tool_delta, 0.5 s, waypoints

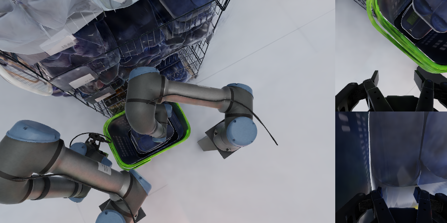R -153 1414 190, -7 97 -25, 47 -19 -86, 58. L -399 1242 12, 0 100 -1, 93 0 -37, 72. Camera 1729, 0 98 20, 100 0 0

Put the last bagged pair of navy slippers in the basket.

R519481604500500500460 L500500500500500500501
